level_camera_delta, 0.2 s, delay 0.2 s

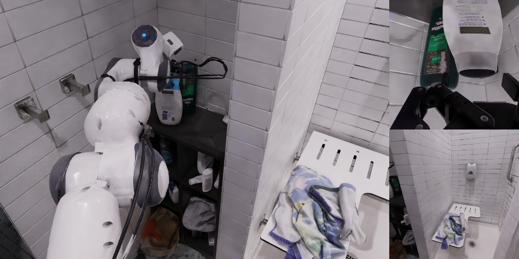R -101 563 1031, 10 71 70, -99 0 14, 81. Camera 915, 0 63 78, 100 0 0

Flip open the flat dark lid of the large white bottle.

R499498498500500500499
